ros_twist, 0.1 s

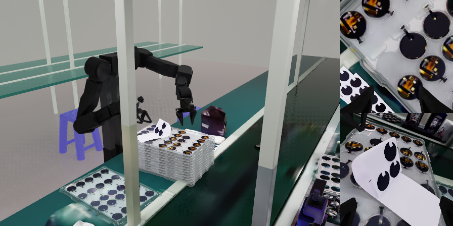R 375 -226 230, 93 2 -36, 13 -94 31, 99. L 565 -94 216, 28 -23 -93, -63 -78 0, 55. Camera 1376 -1470 861, -52 78 -34, 83 56 0

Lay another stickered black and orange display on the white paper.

right_twist: {linear: {x: 0.000, y: 0.000, z: 0.000}, angular: {x: 0.00, y: 0.00, z: 0.00}}
right_gripper: {position: 0.099}
left_twist: {linear: {x: 0.048, y: -0.132, z: -0.011}, angular: {x: -0.06, y: -0.08, z: -0.24}}
left_gripper: {position: 0.056}
